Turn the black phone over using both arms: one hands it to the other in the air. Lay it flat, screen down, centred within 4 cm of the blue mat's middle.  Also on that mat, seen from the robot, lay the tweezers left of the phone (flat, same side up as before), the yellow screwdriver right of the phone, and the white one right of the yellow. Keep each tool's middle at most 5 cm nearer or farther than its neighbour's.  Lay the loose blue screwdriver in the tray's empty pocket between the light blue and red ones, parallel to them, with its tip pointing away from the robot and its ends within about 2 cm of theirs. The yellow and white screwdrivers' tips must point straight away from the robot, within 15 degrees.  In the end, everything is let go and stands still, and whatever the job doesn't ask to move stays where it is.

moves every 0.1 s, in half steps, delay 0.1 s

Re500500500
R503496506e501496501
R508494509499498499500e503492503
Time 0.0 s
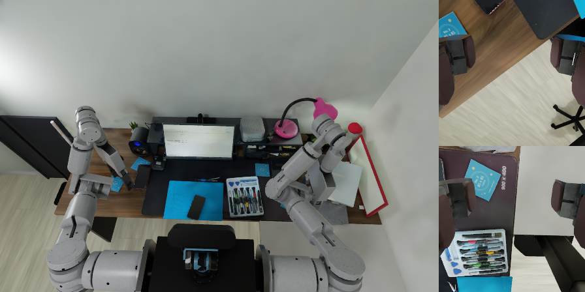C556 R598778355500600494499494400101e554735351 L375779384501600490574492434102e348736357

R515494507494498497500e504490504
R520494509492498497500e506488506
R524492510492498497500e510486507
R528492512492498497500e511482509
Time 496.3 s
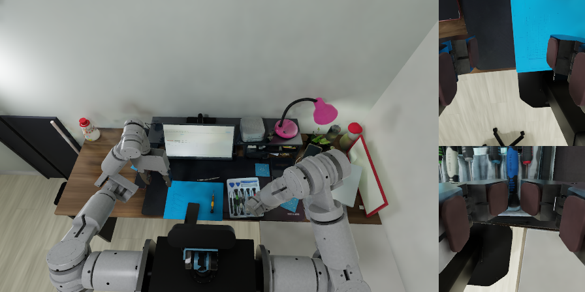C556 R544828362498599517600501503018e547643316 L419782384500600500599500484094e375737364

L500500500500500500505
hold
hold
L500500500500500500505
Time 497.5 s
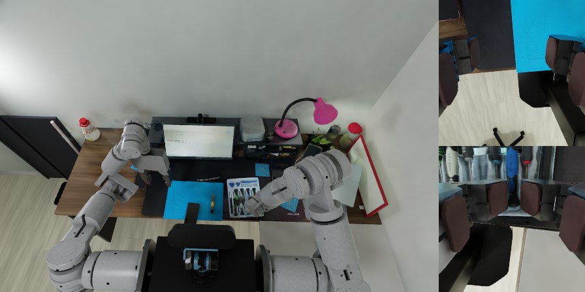C556 R544828362498599517600501503018e547643316 L419782384500600500599500484094e375737364

hold
hold
hold
hold
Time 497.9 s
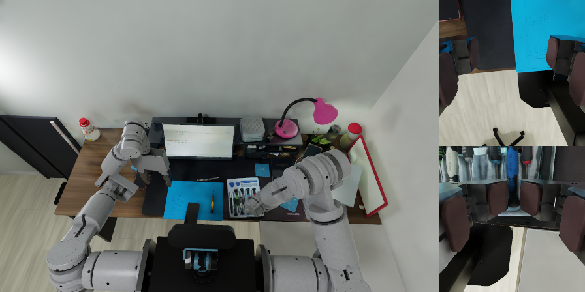C556 R544828362498599517600501503018e547643316 L419782384500600500599500484096e375737364

hold
hold
hold
R499498501500500500513
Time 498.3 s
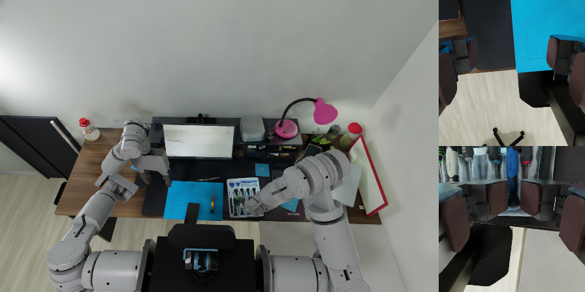C556 R544828362498599517600501503018e547643316 L419782384500600500599500484094e375737364

R500498500500500500513 L500500500500500500505
hold
hold
R500498500 L500500500500500500506
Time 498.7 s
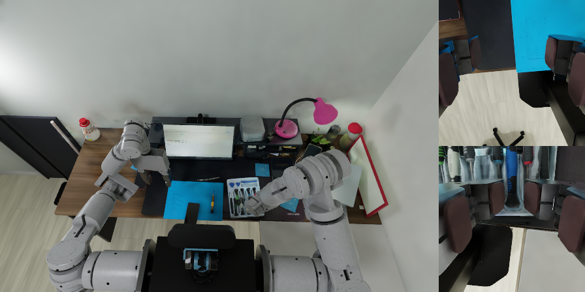C556 R544828362498599517600501503030e547643315 L419782384500600500599500484095e375737364

hold
R499478501
R500458500 L500500500500500500507
R487468501
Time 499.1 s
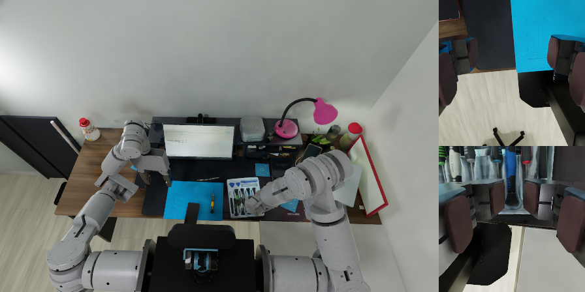C556 R545826362499599517600501503031e547642314 L419782384500600500599500484096e375737364

R475484500
R472490497 L500500500500500500505
R473490498e507494496
R477490497e514492500
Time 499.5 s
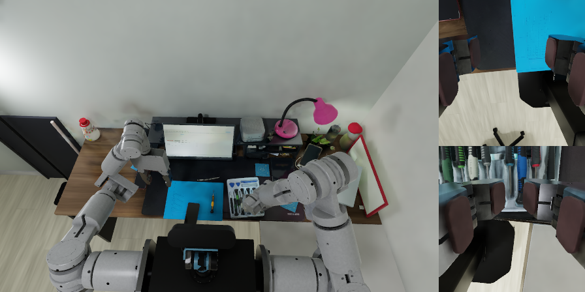C556 R540822362499599517600501503031e548639310 L419782384500600500599500484093e375737364

R486496494 L500500500500500500505
R486498497500500500539
R483500497500500500540
R482500498500500500512
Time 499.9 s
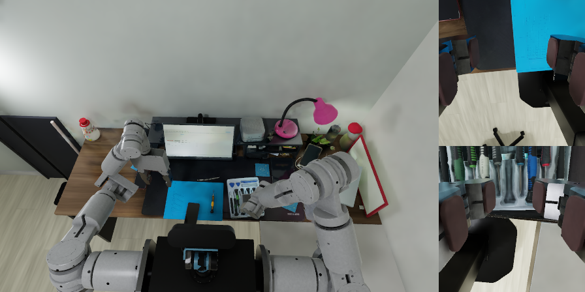C556 R537821361499599517600501503062e549638310 L419782384500600500599500484096e375737364

R484500498e504500504
R484500498e507500507
R487502496
R489500497
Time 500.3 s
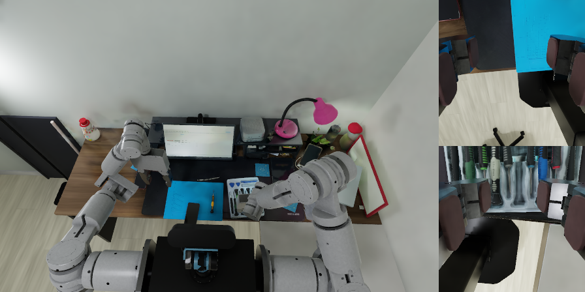C556 R533821362499599517600501503068e548639310 L419782384500600500599500484094e375737364

R490500498 L500500500500500500505
R490500498
R490500498
R493500499 L500500500500500500506
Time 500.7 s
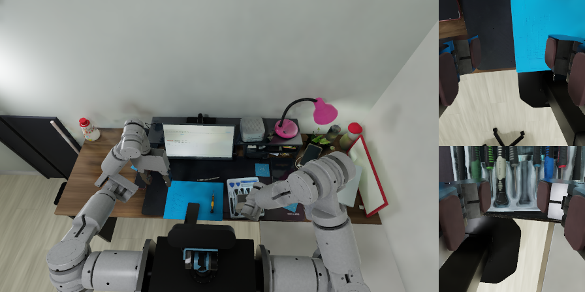C556 R531821361498599517600501503068e548639310 L419782384500600500599500484095e375737364

R496500499
R496500499
R493500499 L500500500500500500507
R494500500
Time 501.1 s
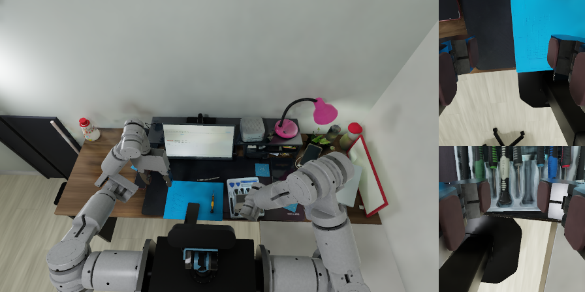C556 R530821361498599517600501503068e547639310 L419782384500600500599500484096e375737364

R496500499
R496500499 L500500500500500500505
R496500499
R494500500
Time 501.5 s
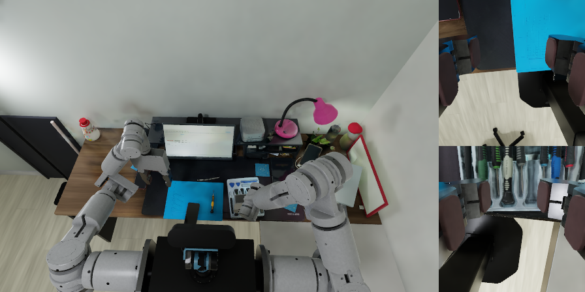C556 R529821361498599517600501503068e546639310 L419782384500600500599500484093e375737364

R496500499 L500500500500500500505
R496500499e507500504
R496500499e507500504
R494500497
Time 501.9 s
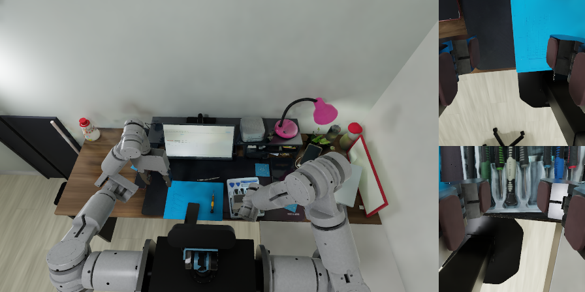C556 R528821361499598517600501503068e546639310 L419782384500600500599500484096e375737364

R494498500
hold
hold
hold
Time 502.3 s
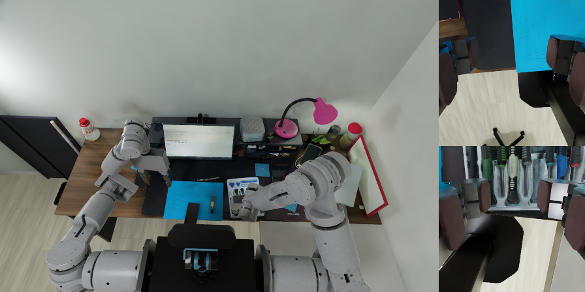C556 R527821361499599517600501503068e546639310 L419782384500600500599500484094e375737364

L500500500500500500505
hold
hold
L500500500500500500506
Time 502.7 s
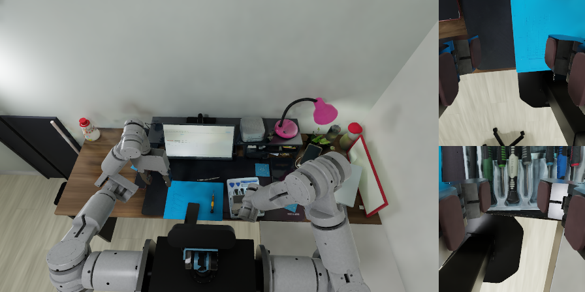C556 R527821361499599517600501503068e546639310 L419782384500600500599500484094e375737364

hold
hold
L500500500500500500506
hold
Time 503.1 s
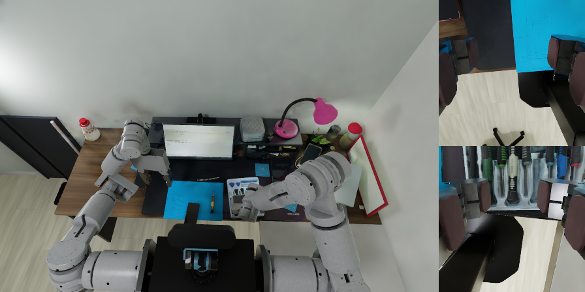C556 R527821361499599517600501503068e546639310 L419782384500600500599500484096e375737364

hold
L500500500500500500507
hold
hold
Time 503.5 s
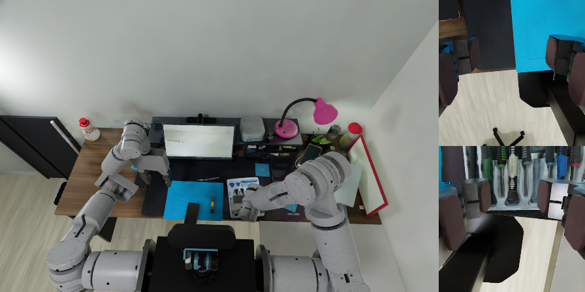C556 R527821361499599517600501503068e546639310 L419782384500600500599500484094e375737364

L500500500500500500505
hold
hold
hold
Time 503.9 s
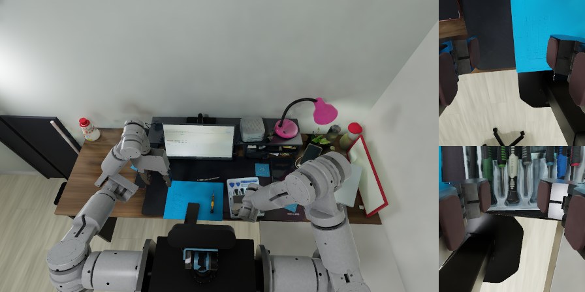C556 R527821361499599517600501503068e546639310 L419782384500600500599500484096e375737364

hold
hold
hold
hold
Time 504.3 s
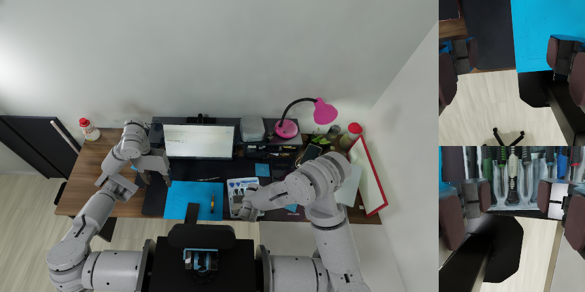C556 R527821361499599517600501503068e546639310 L419782384500600500599500484094e375737364

L500500500500500500505
hold
hold
L500500500500500500506
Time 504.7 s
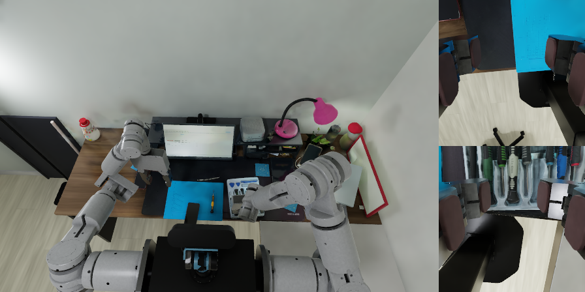C556 R527821361499599517600501503068e546639310 L419782384500600500599500484095e375737364

hold
hold
L500500500500500500506
hold
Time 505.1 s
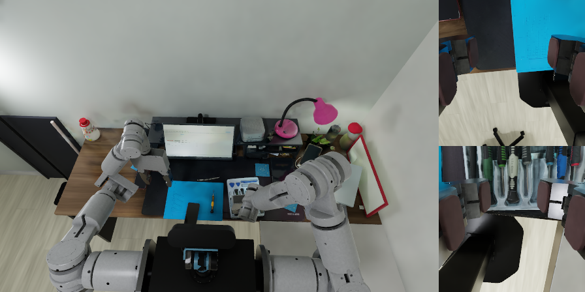C556 R527821361499599517600501503068e546639310 L419782384500600500599500484096e375737364

hold
L500500500500500500506
hold
hold
